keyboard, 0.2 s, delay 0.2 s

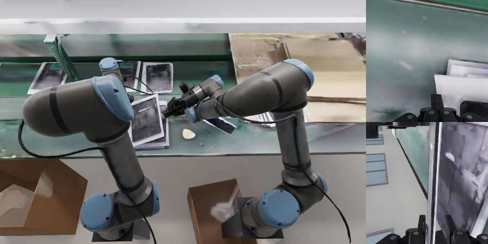R -92 849 582, -85 32 -41, 32 94 6, 26. L -326 910 665, 0 100 0, 98 0 18, 0. Camera 941, -1 85 53, 100 1 0

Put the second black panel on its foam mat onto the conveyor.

R> a11 f3 s5 x1 L> x1
